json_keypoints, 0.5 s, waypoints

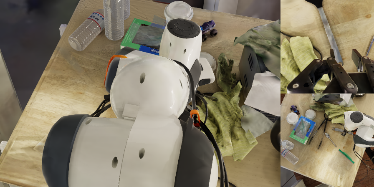R 323 -389 123, 5 0 -100, 93 37 5, 39. Camera -179 112 1134, 48 -39 -79, -63 -78 0
{"arm": {"points": [316.8, -389.4, 242.9, 295.5, -400.4, 121.7, 349.9, -378.4, 124.3]}}

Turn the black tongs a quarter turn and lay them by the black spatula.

{"arm": {"points": [395.0, -451.4, 236.4, 367.1, -443.6, 116.4, 422.7, -460.3, 116.4]}}
